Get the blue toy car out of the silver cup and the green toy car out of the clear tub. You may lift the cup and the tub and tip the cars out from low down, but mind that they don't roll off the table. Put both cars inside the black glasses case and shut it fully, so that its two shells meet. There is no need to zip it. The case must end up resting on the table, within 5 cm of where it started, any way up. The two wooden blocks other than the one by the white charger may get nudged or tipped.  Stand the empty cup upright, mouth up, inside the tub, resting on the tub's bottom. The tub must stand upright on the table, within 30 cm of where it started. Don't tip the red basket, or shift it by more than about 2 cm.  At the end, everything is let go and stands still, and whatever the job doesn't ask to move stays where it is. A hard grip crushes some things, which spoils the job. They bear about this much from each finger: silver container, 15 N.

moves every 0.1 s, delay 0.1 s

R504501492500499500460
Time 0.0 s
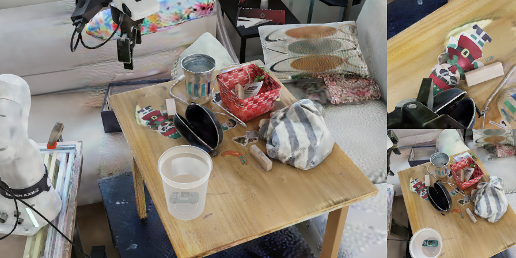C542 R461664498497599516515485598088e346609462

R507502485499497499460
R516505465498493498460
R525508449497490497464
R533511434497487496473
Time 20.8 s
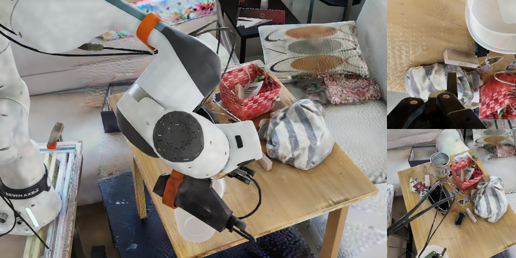C542 R516678422523580555416488553052e405602452

R516534570468494509500
R515545561467494508500
R514553551468494508500
R515557545469494507500
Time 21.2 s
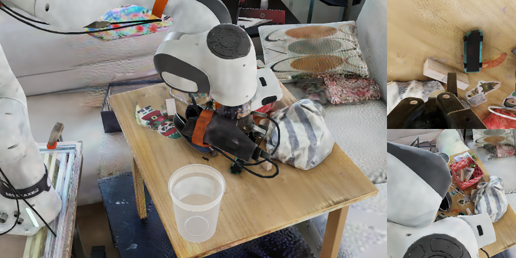C542 R521687445508596528412493548052e402601457

R515548532475495505500
R515538522480496503500
R513522509487499501500
R511509500492500499500
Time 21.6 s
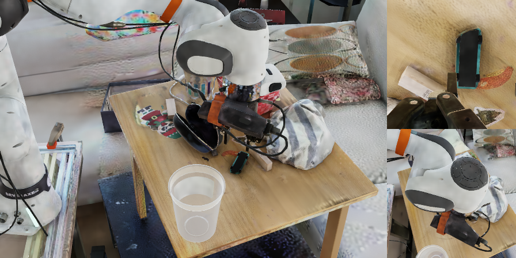C542 R523702458498600506410496543052e408602463

R510499495495501497500
R510495495496501496500
R509495496497501496500
R508496496497501497500
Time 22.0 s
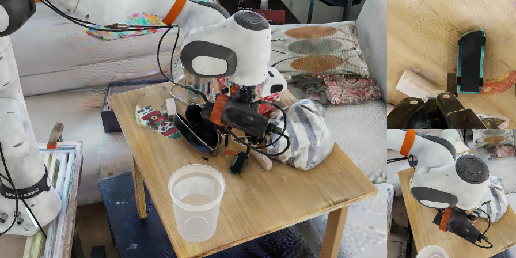C542 R524704458498600502410497542052e410603464

R506497498498501498500
R504498499
R502499501
hold
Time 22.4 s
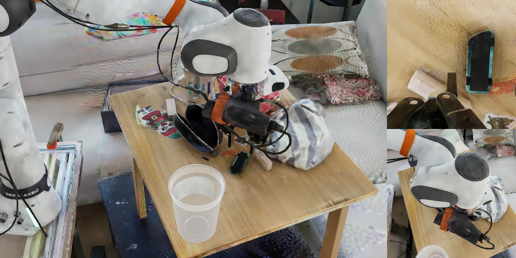C542 R525703457500600500410500543052e410603464

hold
hold
hold
hold
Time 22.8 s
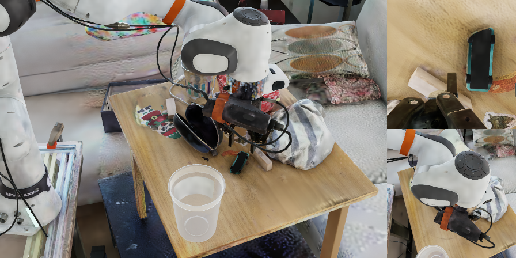C542 R526702457500600500410500543052e411603464

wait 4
R499506500
R498512500
R498523500
R497533501
R497537501
R498537502500500500500
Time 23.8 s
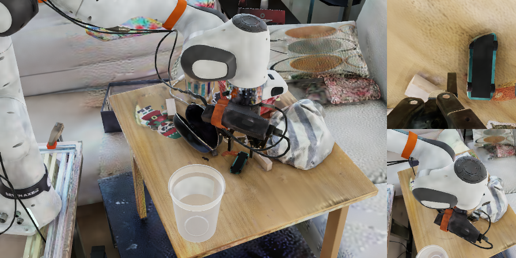C542 R525707457500600499410500544052e412603465

R499529502
R500521503
R500512503
R500506503
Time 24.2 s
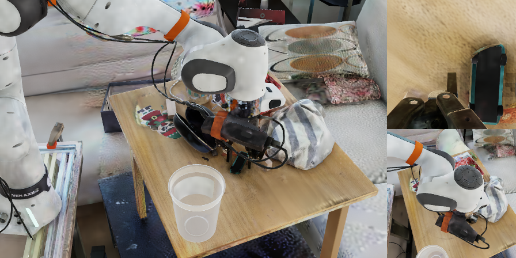C542 R525716457499600497410500543052e415604466

R500503503
R499503503
R499503502502500500460
R499502501501499500460
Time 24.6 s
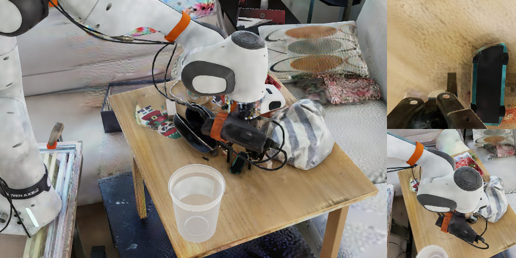C542 R525716457500600499410500544051e415604466

R499501501501499500460
R500501500500499500460
R500500500500499500469
R500500500500499500474
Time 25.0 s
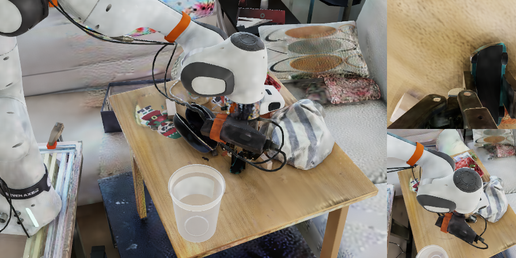C542 R525717457500600499410500544026e415604466

R500500500500500500474
R500500500500500500474
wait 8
R500494500
R499487500
R498473501501507500490
R496458503501514500490
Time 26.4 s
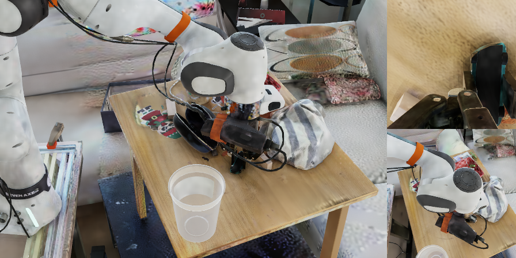C542 R525716457500600500410500544026e414604466

R492446506503526501490
R488439507503536502490
R486438509504543502490
R484439509504546502490
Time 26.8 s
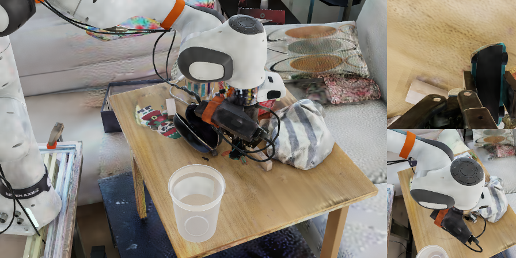C542 R525704459502600504423499564026e409602464

R481445512503548503490
R479451513503549503490
R472463518503549503490
R467474522502549504490
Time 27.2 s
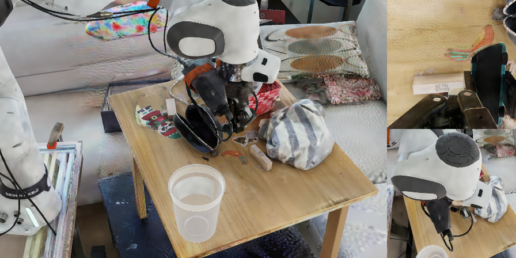C542 R522689464504599509461493592026e400600461

R459486526503549504490
R453494529503550504490
R451498529503550503490
R452499529502550501490
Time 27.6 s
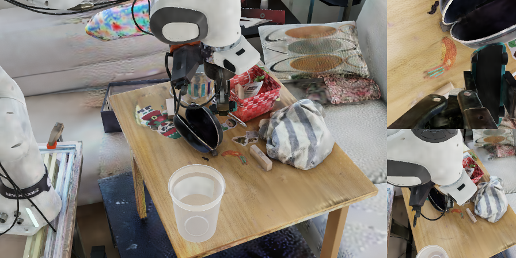C542 R513685474506599512509487599026e390599458

R453500528502550500490
R454502528502550500490
R456504526502548500490
R458505524502547500490
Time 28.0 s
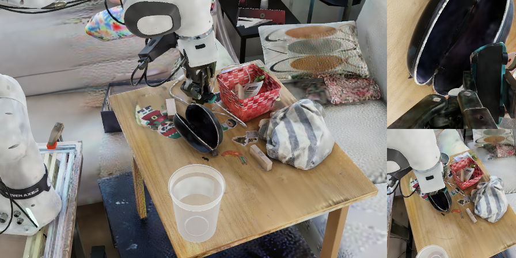C542 R502685485510599513554484582026e378600457

R467505517501538499490
R474503511501530499490
R484501504501519499490
R490500499501512500490
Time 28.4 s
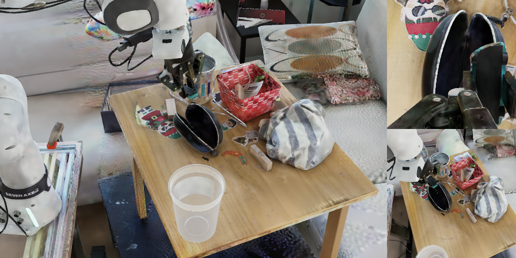C542 R493687492514598510579483559026e368601458

R495499497500507500490
R497499497500505500490
R498499498500504500490
R498498499500504500490
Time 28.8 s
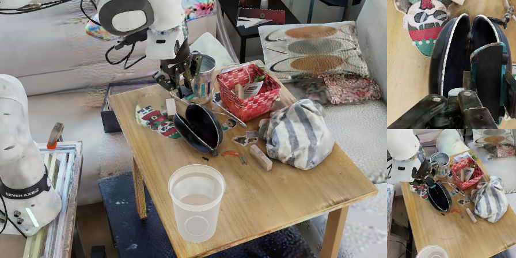C542 R491687492515598510582482554026e366601458

R498498499
R498498499
R498499499
hold
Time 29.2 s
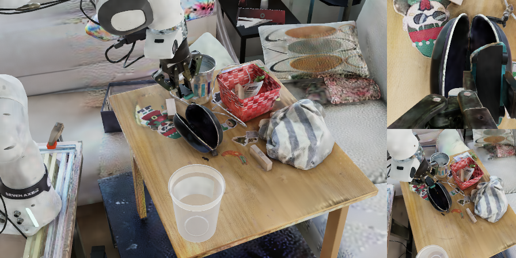C542 R491686492515598510584482552026e365602458

hold
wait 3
R501505500
R501511500
R504523501499501501490
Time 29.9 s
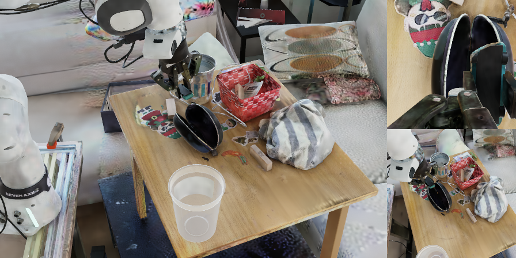C542 R491687492515598510584482552026e365602458

R507533503
R510539504499501501490
R512542504
R512538504
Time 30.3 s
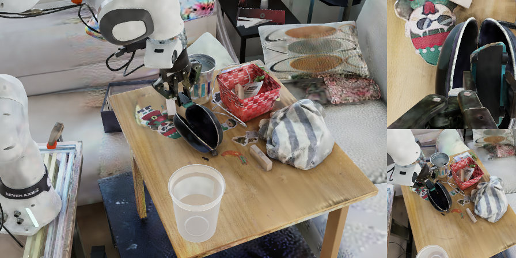C542 R491695492514599509584483551026e368601459

R511533503
R510527504
R509524504
R508518504
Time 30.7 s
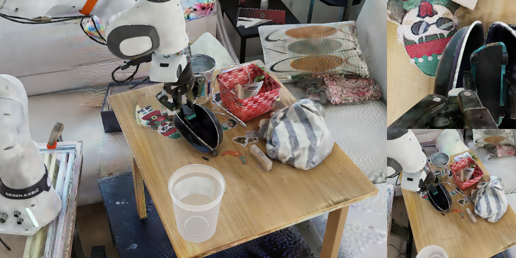C542 R492704492514599508585484551026e373600460

R507515503
R506510503
R505506503
R505503503
